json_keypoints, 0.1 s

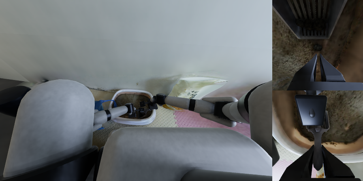R 430 -79 128, 3 8 -100, 99 13 4, 21. L 403 81 32, 3 -10 -99, -99 -12 -2, 9. Base. Camera 64 59 753, 69 -1 -72, 0 -100 1
{"right": {"points": [425.9, -88.7, 247.1, 409.1, -81.2, 126.7, 450.2, -76.0, 128.4]}, "left": {"points": [399.4, 93.4, 151.5, 388.7, 79.2, 31.9, 417.1, 82.5, 32.4]}, "base": [0.0, 0.0, 0.000]}

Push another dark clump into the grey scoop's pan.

{"right": {"points": [425.8, -88.7, 246.8, 419.8, -79.8, 126.9, 439.6, -77.3, 127.7]}, "left": {"points": [400.4, 92.6, 150.7, 390.1, 78.7, 31.1, 418.0, 82.0, 31.6]}}
